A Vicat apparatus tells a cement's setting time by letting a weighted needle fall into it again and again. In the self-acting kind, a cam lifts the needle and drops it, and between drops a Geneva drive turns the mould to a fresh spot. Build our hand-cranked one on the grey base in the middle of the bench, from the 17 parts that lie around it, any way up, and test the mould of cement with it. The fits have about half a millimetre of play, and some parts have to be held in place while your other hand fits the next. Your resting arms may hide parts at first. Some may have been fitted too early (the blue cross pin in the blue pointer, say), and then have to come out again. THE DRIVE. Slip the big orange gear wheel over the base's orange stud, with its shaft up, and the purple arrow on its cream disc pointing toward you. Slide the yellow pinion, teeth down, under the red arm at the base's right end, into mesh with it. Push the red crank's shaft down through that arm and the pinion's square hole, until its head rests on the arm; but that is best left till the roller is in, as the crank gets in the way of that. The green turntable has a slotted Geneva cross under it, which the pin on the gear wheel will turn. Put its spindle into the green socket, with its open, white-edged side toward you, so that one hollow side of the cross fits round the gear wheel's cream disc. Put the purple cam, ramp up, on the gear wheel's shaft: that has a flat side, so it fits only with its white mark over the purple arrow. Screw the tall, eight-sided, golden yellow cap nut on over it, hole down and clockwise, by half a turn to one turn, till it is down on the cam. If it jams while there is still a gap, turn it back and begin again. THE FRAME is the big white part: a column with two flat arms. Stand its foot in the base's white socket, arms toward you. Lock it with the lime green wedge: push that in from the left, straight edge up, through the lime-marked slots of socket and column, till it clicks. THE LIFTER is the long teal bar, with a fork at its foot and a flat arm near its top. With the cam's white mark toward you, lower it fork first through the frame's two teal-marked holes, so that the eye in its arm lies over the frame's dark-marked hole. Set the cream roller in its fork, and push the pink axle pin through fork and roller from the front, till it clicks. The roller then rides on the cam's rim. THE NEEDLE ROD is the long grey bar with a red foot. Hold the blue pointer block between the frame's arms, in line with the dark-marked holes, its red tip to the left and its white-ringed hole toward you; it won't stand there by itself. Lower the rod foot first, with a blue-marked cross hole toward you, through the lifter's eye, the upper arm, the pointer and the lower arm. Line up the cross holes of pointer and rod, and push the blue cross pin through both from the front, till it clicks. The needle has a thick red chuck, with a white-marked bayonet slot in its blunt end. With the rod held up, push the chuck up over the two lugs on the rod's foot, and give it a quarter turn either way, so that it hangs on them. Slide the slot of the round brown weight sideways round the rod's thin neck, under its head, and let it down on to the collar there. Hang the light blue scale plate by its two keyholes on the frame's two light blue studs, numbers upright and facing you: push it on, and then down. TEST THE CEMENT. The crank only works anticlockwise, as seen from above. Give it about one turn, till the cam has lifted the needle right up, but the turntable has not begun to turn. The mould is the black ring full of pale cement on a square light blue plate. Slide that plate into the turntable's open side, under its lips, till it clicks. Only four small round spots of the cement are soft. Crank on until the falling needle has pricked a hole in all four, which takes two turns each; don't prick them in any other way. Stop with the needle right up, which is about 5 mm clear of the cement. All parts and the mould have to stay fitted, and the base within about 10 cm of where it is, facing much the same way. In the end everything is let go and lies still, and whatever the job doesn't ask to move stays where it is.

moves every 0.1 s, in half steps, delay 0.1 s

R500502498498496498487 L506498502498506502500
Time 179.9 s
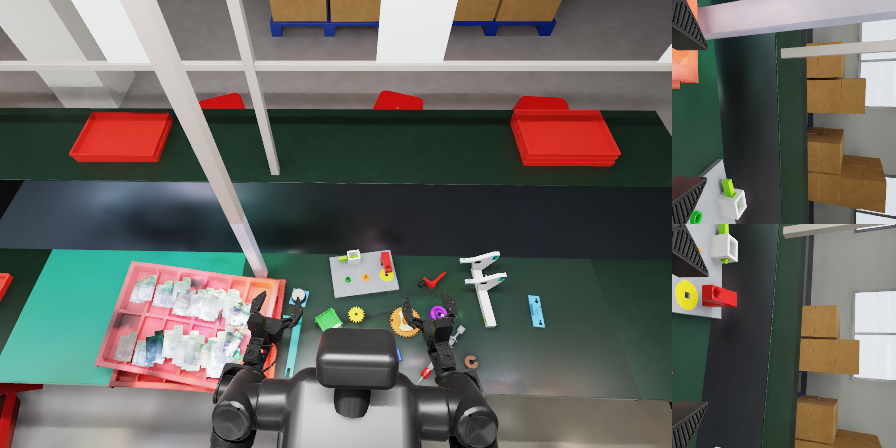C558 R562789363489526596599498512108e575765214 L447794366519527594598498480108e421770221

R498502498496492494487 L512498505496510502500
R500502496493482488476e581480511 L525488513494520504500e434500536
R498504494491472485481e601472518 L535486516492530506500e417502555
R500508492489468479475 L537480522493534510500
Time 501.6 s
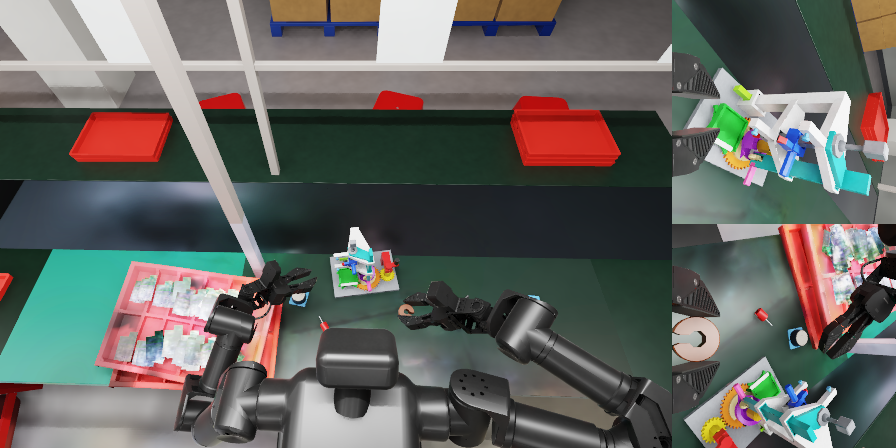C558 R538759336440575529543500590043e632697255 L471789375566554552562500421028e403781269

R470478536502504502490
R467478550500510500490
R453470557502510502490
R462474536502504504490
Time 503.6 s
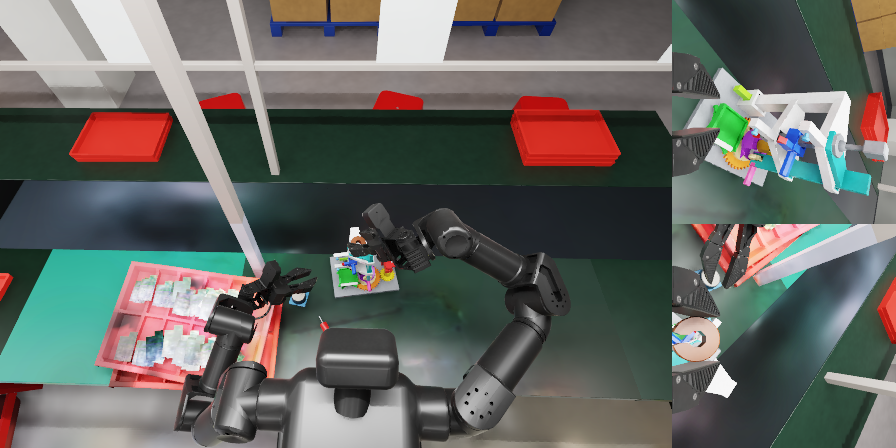C558 R507738380452573548571500571043e607711324 L471789375566554552562500421028e403781269

R474504540502508500490
R469512556502514500490
R461518558500514500490
R476514533498508498490
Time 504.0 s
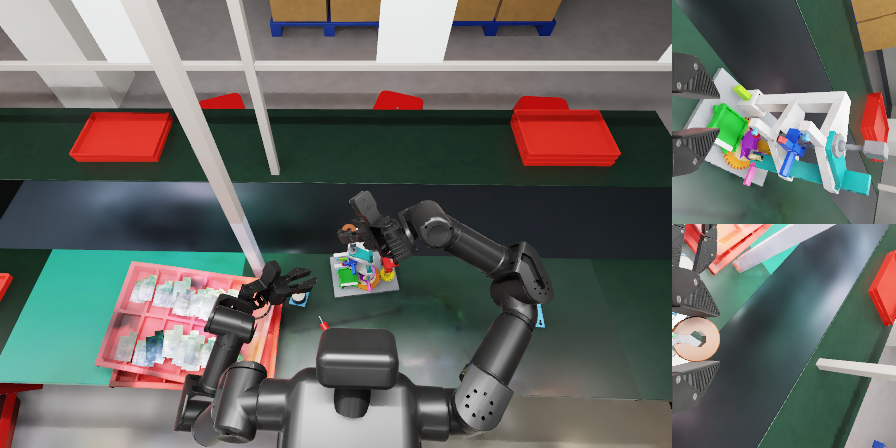C558 R499738392456572553577499564043e598711330 L471789375566554552562500421028e403781269

R491538517e492506504
R499560516500504500490
R503574514
R500552506
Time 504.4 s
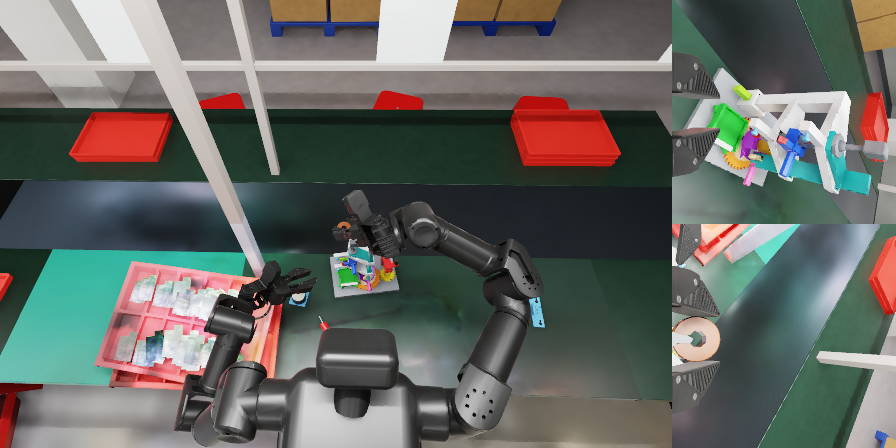C558 R497744396458572555579499561043e595712332 L471789375566554552562500421028e403781269

R504542502
R504540502500502500490
R506542500
R504536498
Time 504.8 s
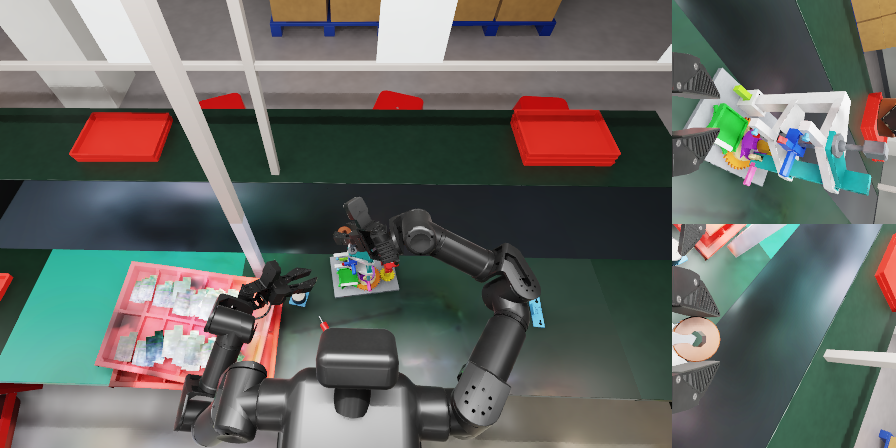C558 R497754398458572555580500560043e596718331 L471789375566554552562500421028e403781269

R504528500
R504524500e506500498
R504520500e506498498
R506518502
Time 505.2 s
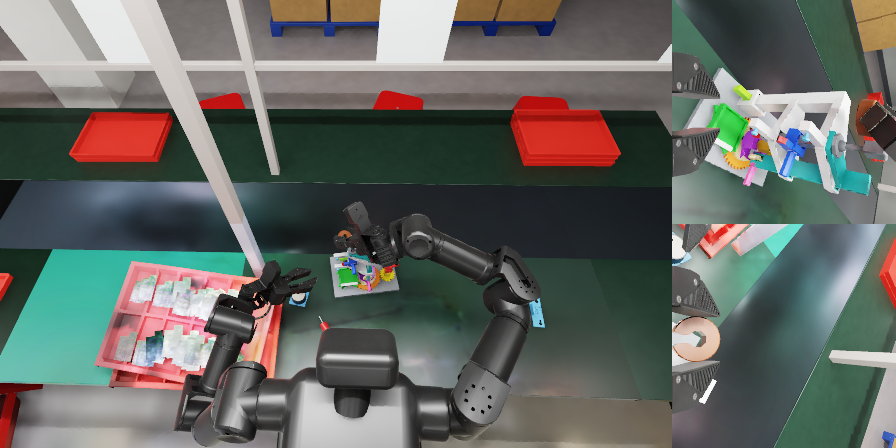C558 R497759397458573555580500560043e597720330 L471789375566554552562500421028e403781269

R502516502
R502520500
R502514500
R502508498
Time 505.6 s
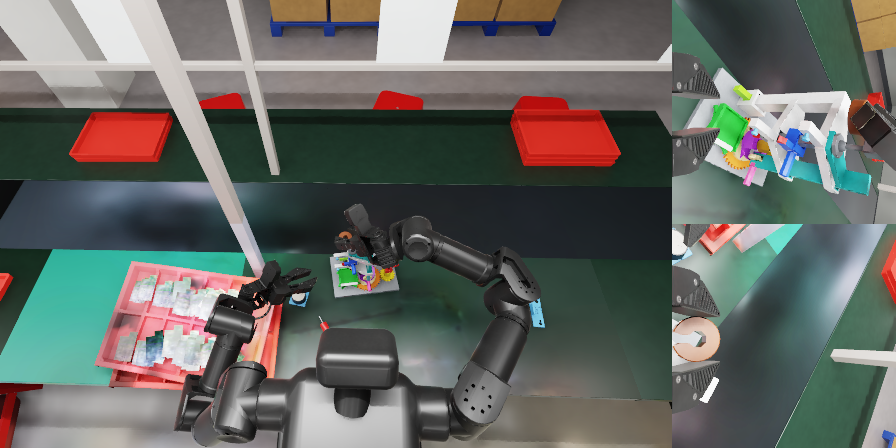C558 R498761398459573555580500560043e598721330 L471789375566554552562500421028e403781269

R502504500
R502504500
R502504500
hold
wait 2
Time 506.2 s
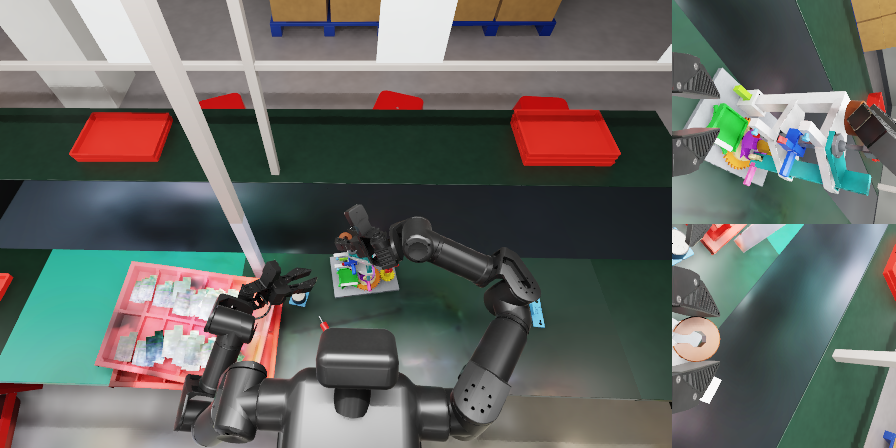C558 R498762398459573555580500560043e598721329 L471789375566554552562500421028e403781269

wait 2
R504500496500502498490
R508502492498500496490
R506502492
R508500494498500496490
R507500490
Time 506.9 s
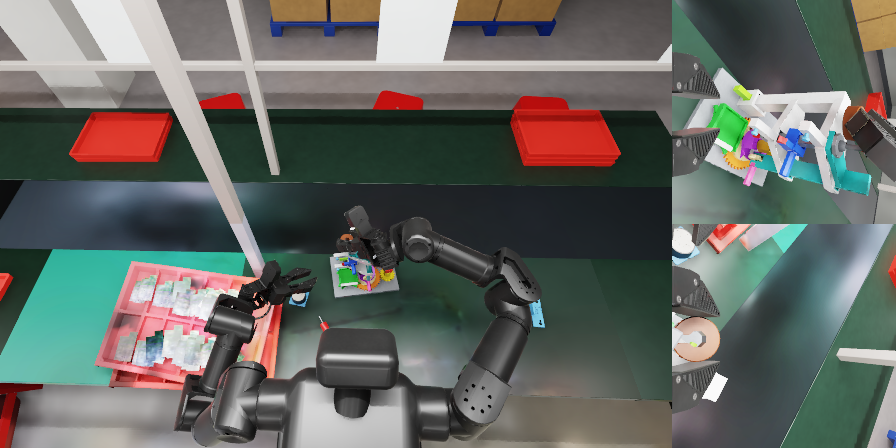C558 R499763397460574554580499560043e598721329 L471789375566554552562500421028e403781269

R504498494
hold
hold
hold
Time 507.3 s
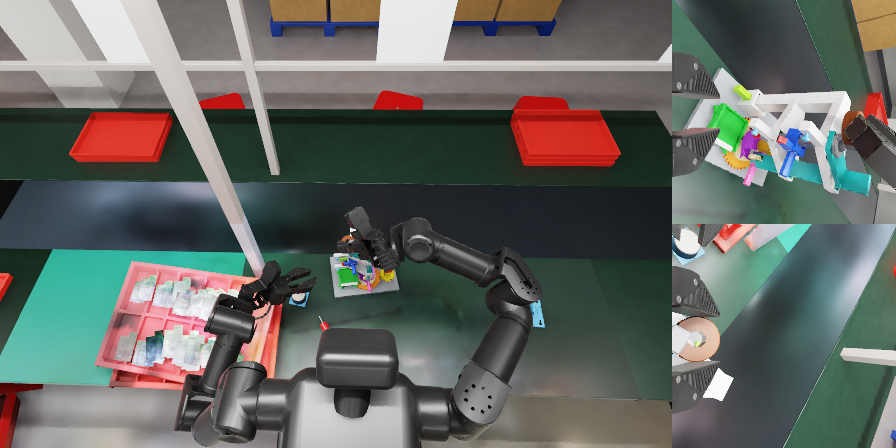C558 R500763395461575554580498560043e598720329 L471789375566554552562500421028e403781269

hold
R506500494498500498490
R509498487
R511498487
R509500489
R508500492500500498490
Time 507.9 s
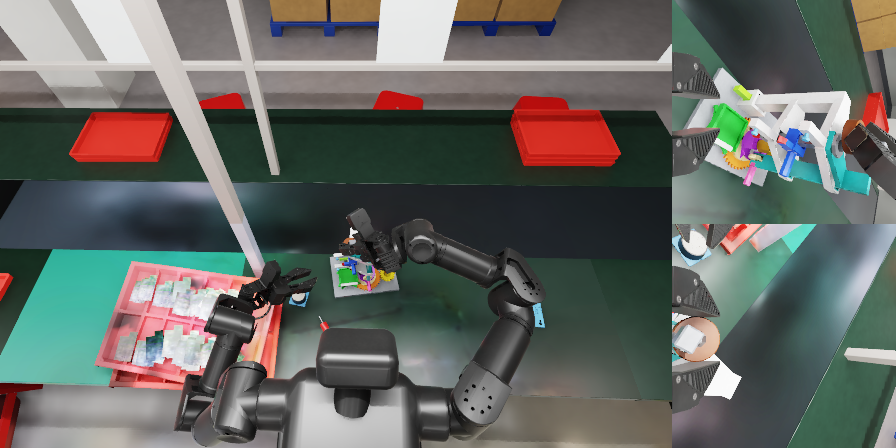C558 R502763393462576553580498560043e600720328 L471789375566554552562500421028e403781269

R507500490
R507498490498500498490
R508498492
R504498496
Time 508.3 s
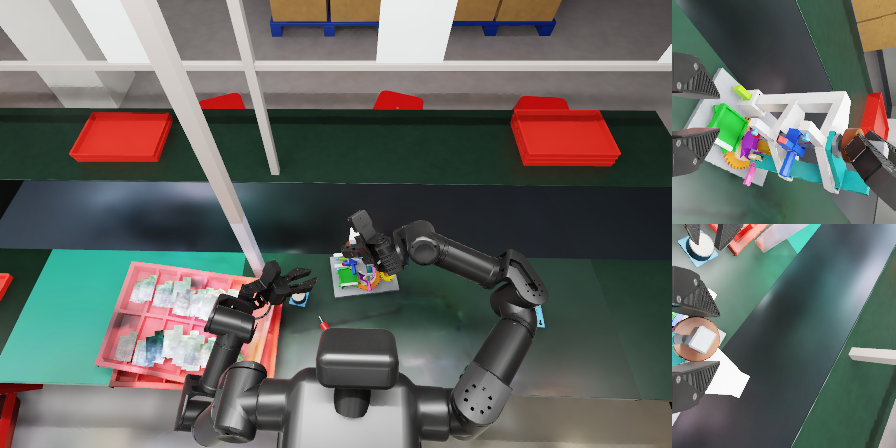C558 R503763391463577552580498560043e601719328 L471789375566554552562500421028e403781269

hold
hold
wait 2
R500506500
R500510500
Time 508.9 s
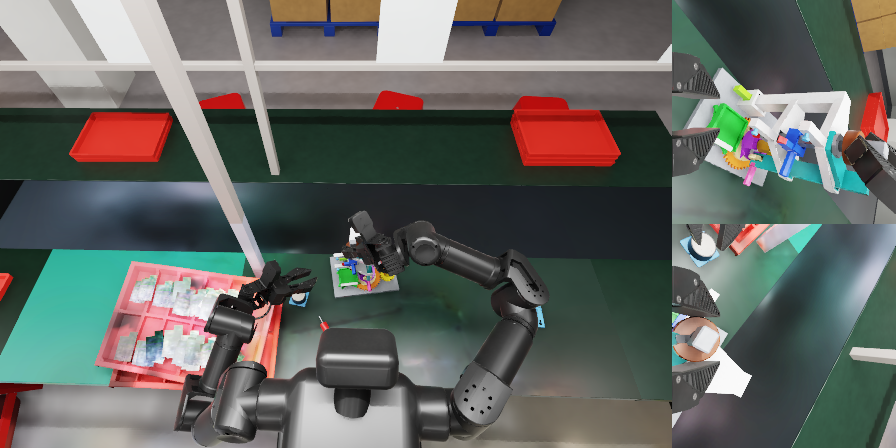C558 R504763390463577552580498560043e601719327 L471789375566554552562500421028e403781269

R500514500498500500490
R500516500
R500512500
R500508498
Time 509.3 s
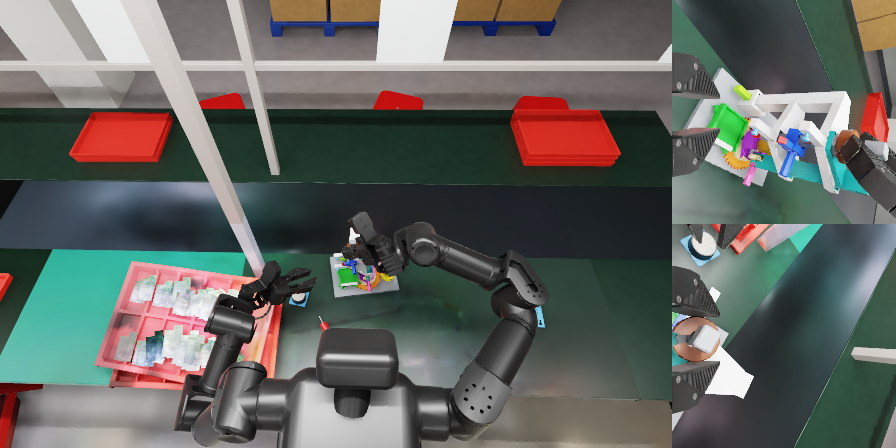C558 R504765391463577552580498560043e601720327 L471789375566554552562500421028e403781269

hold
hold
hold
R500502500498500500514
R500502500498500500509
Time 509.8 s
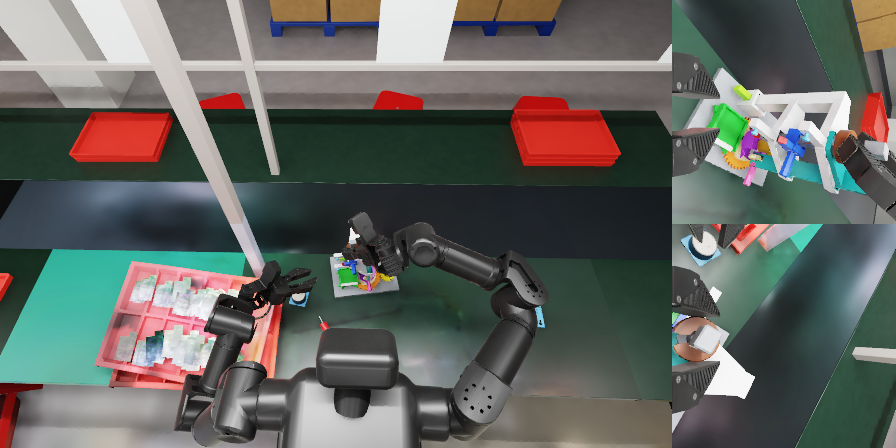C558 R504765391463577552580498560044e601721327 L471789375566554552562500421028e403781269

R500500500500500500507
hold
hold
hold
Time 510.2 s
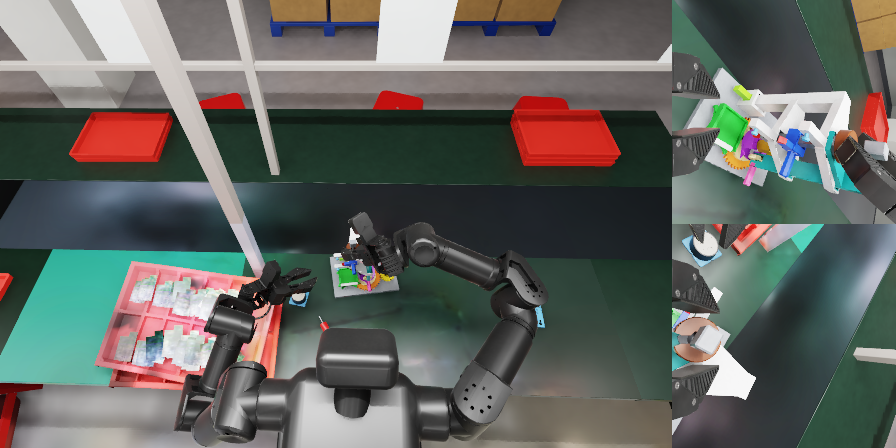C558 R504766390463577551580499560051e602720327 L471789375566554552562500421028e403781269

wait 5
R502494496
R506488492
R515470481
R522458473
R532450470500496498500
